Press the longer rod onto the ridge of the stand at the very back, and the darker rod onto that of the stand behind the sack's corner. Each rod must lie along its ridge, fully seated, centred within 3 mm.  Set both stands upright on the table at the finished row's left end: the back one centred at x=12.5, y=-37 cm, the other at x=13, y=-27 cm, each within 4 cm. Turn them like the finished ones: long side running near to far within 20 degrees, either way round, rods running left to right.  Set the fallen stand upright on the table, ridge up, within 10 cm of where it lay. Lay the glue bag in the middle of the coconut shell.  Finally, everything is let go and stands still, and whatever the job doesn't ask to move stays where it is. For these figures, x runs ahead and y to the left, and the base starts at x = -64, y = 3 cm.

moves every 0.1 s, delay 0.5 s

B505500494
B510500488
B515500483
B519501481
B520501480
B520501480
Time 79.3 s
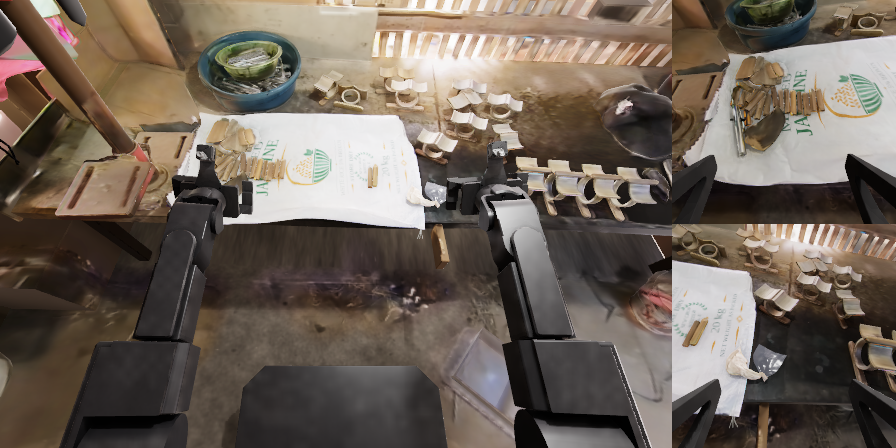C560 R575624349509552585599484500099e581603231 L440626346492552585599513501100e434603229

B520501480
B520501480
B520501479
B520501479
B520501479
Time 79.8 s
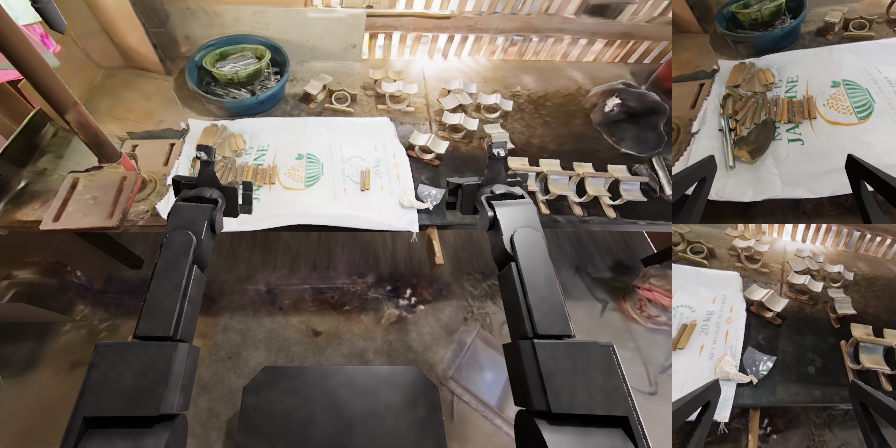C560 R579628351509552585599484499099e583607233 L444630350493552585599513500100e436607232

B520501480
B520501480
B521501480
B521501480
B521501479
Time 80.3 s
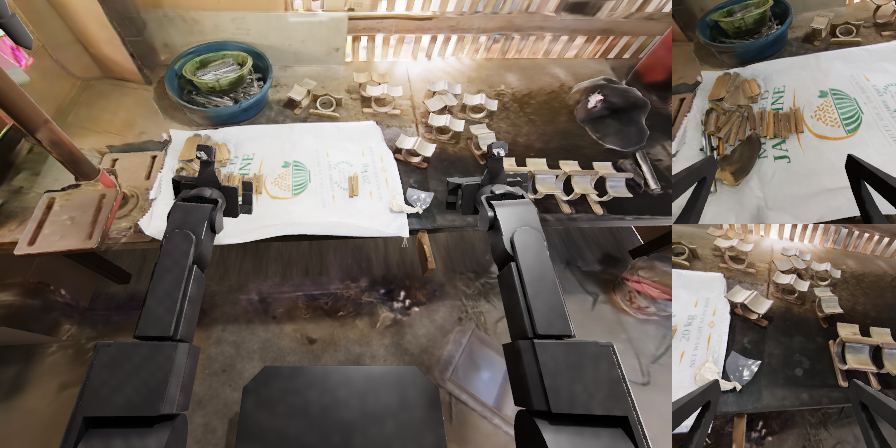C560 R576627351511552585599484497099e578606233 L441629353495552585599513498100e432606235

B521500479
B520500479
B520499480
B520499480
B520499480
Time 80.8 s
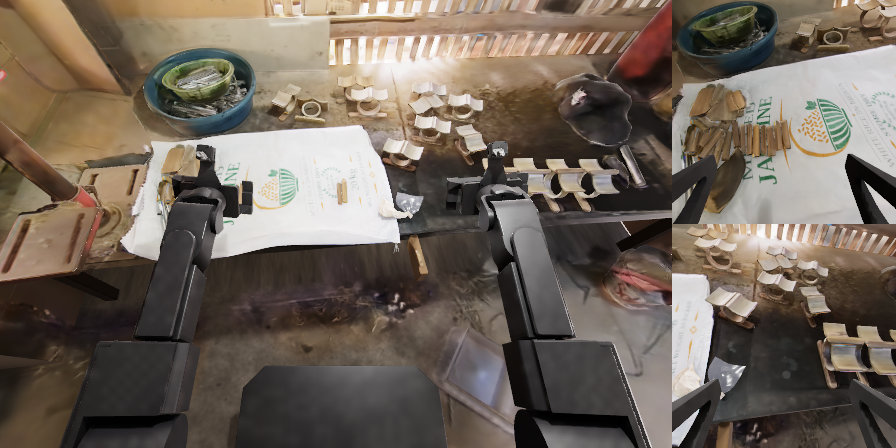C560 R575629350511552585599484497099e577608232 L440631352495552585599513498100e430608234

B521500480
B521500479
B521500479
B521500479
B520500480
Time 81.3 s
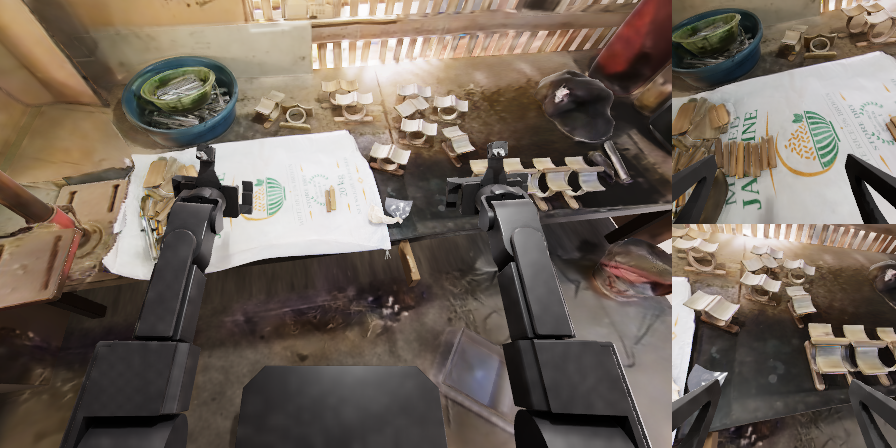C560 R574627350510552585599484498099e579607232 L439630349493552585599513500100e432607231

B520500480
B520500480
B521499480
B521499480
B521499480
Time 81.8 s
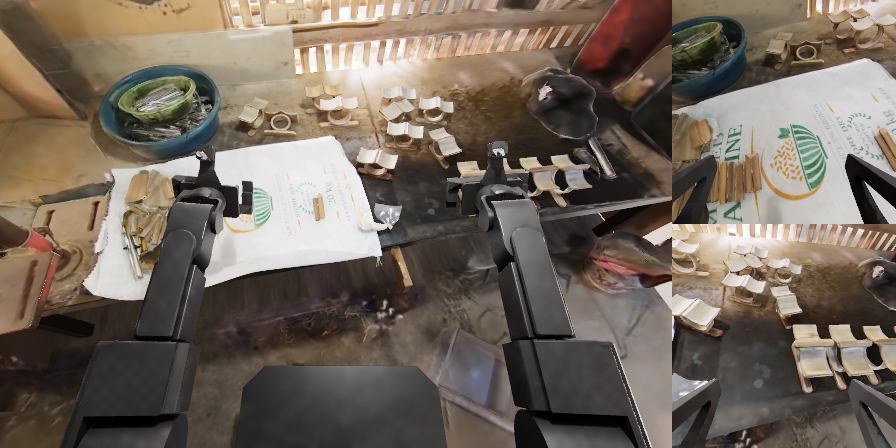C560 R574626356510552585599484498099e578605238 L438628355494552585599513500100e431605237

B521500479
B521500479
B520500479
B520500480
B520500480
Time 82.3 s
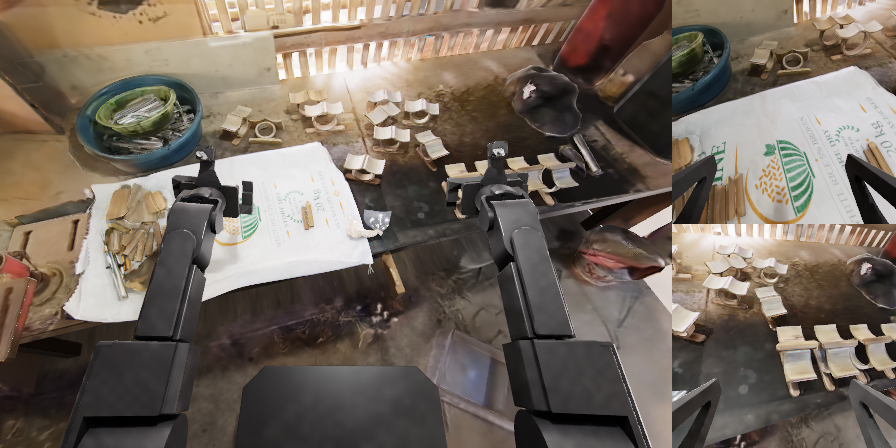C559 R571631354510552585599484499099e575610236 L436633353493552585599513500100e428610235

B521500480
B521500480
B521500479
B521500479
B521500479
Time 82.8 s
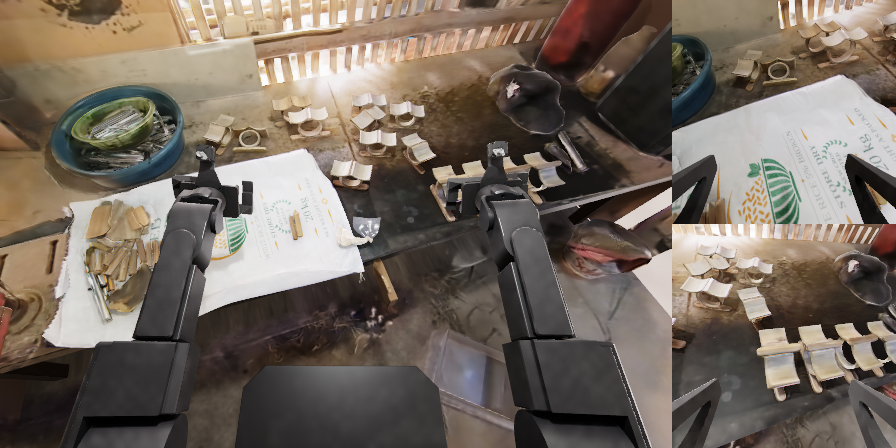C560 R576625352510552585599484498099e580605233 L440628351494552585599513500100e433605233

B521499480
B521499480
B521499480
B521500480
B521500480
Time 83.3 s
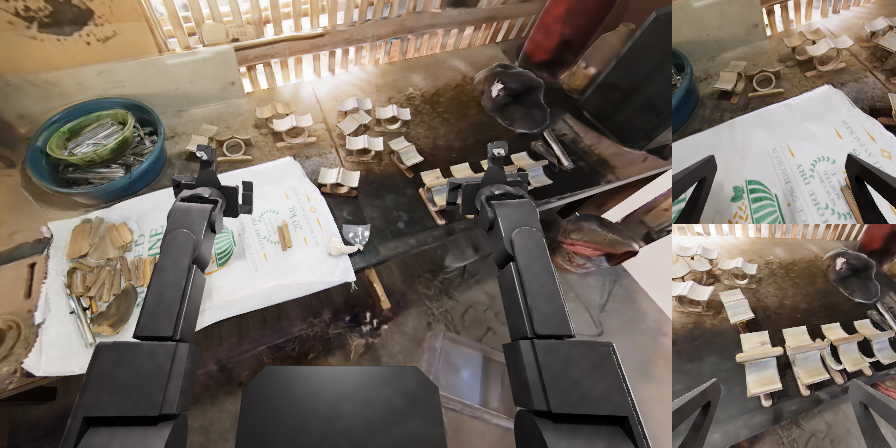C560 R575624348510552585599484498099e579604230 L440627348494552585599513499100e432604230

B515500485
B511500491
B506500495
hold
hold
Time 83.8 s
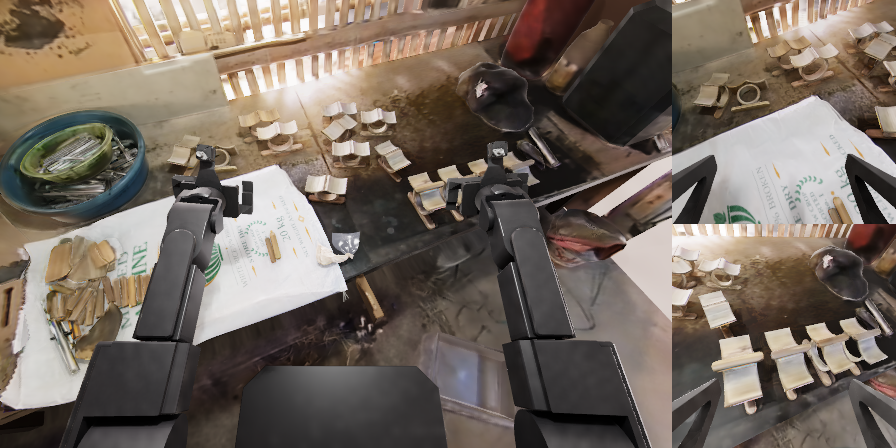C560 R575629353510552585599484498099e579608234 L440631352494552585599513499100e432608234

hold
hold
L507506497498507503500
L513510493496514506500
L513512491495517508500
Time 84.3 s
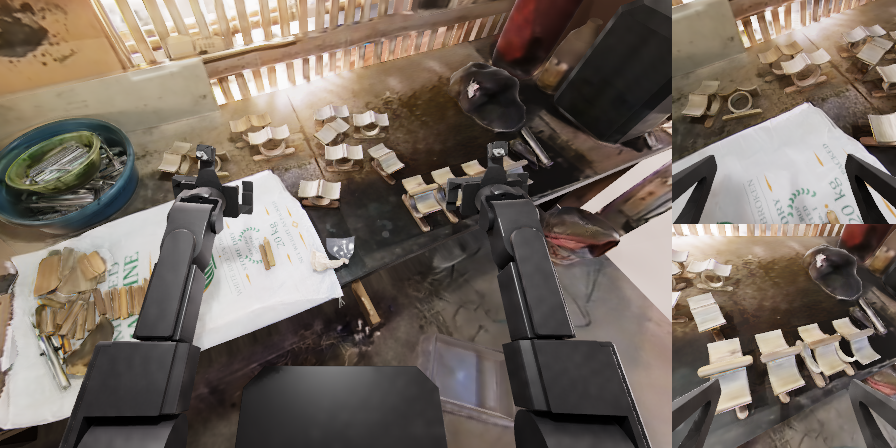C560 R576628351510552585599484498099e580608233 L441631352494552585599513499100e432607234

L512514490495517508500
L515517489494518507493
L515519488493518507493
L512518489494517508494
L512516491494517508500
L514514493495517508500
L513511496496517508500
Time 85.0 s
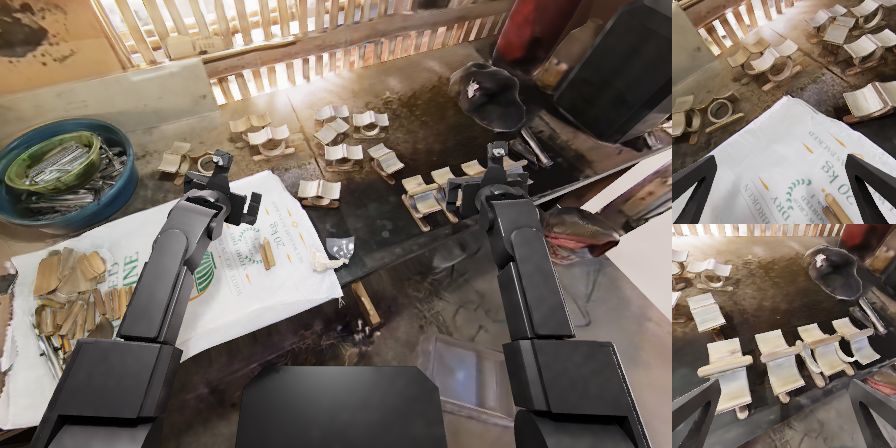C560 R576628351510552585599484498099e580608233 L448634349510557582594522473098e425605235

L512513495495517508495
L511514494495517508495
L511514495495517508495
L511514494495517508500
L511514495495516509500
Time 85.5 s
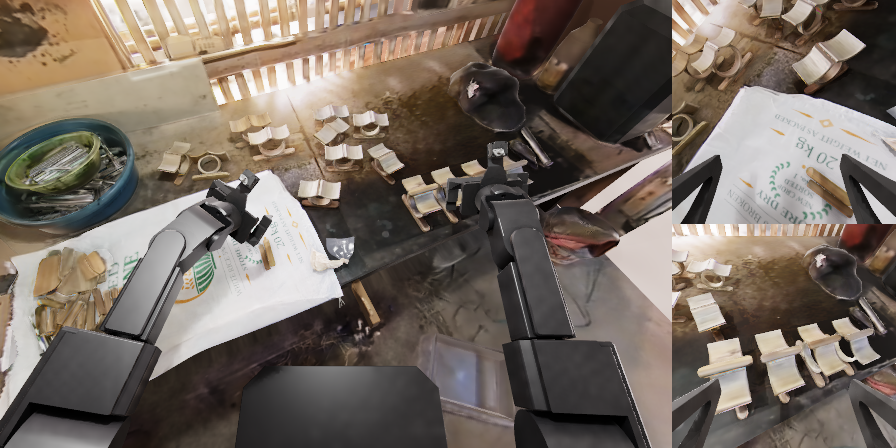C560 R576628351510552585599484498099e580608233 L457641343527567569577528443091e416601238

L510514494495516509500
L511513494495517508495
L510514494495517508495
L509514495495517508495
L510514494495517508500
